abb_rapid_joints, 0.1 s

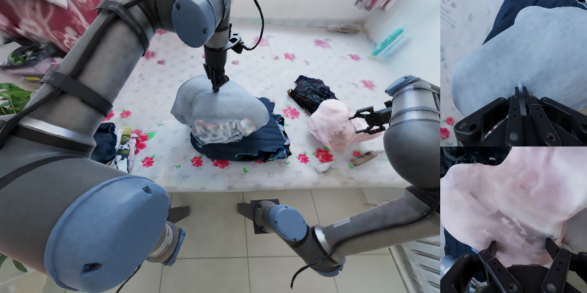R joints -136 -127 -62 -94 113 -1, 447 -821 180, 13 42 -90, -73 -57 -38, 88. L joints -111 -109 -61 -99 90 31, 537 -41 370, 0 -1 -100, -80 -60 0, 9. Camera 91 -26 761, 40 -5 -92, -5 -100 3
T_ROB_R: MoveAbsJ [-136.4,-127.1,-62.4,-93.9,112.8,-1.1], vmax, fine, tool0;
T_ROB_R: g_MoveTo 87.6;
T_ROB_L: MoveAbsJ [-110.7,-109.1,-61.3,-99.2,89.9,31.3], vmax, fine, tool0;
T_ROB_L: g_MoveTo 9.3;

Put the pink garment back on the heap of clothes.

T_ROB_R: MoveAbsJ [-136.2,-126.8,-63.0,-93.5,112.9,-0.9], vmax, fine, tool0;
T_ROB_R: g_MoveTo 87.5;
T_ROB_L: g_MoveTo 0.3;
